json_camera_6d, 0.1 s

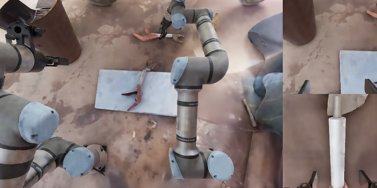R 140 -444 1111, -25 32 91, -3 94 -34, 70. L -334 -123 580, 0 -15 99, 100 0 0, 88. Camera 920, -1 -34 -94
{"right": {"position": [0.140, -0.444, 1.111], "rotation": [0.967, 0.113, 0.228, -0.031, 0.941, -0.336], "gripper": 0.070}, "left": {"position": [-0.334, -0.123, 0.580], "rotation": [0.004, -0.988, -0.153, 1.000, 0.005, -0.004], "gripper": 0.088}}

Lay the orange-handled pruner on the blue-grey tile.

{"right": {"position": [0.137, -0.442, 1.116], "rotation": [0.967, 0.113, 0.228, -0.031, 0.941, -0.337], "gripper": 0.030}, "left": {"position": [-0.334, -0.123, 0.580], "rotation": [0.004, -0.988, -0.153, 1.000, 0.005, -0.004], "gripper": 0.088}}
